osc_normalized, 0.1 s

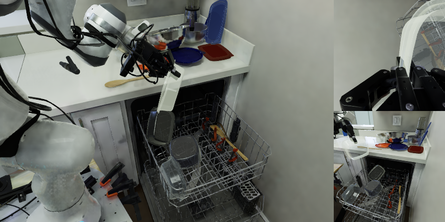R 471 109 154, 57 -59 -58, -32 48 -81, 9. Camera 50 -420 547, 45 63 -64, 81 -59 -1

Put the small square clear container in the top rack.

[0.048, -0.064, -0.022, -0.033, -0.012, 0.038, 1.00]
